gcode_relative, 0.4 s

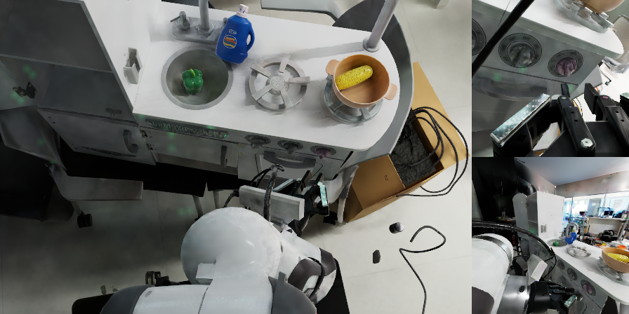R 520 -239 228, 73 -59 -35, -43 -79 44, 26. Camera 231 -27 1268, 33 -4 -94, -13 -99 0

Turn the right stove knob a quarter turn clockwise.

G91 G1 X0.4 Y0.2 Z-0.1 A-0.1 B0.1 C0.1 S26.0
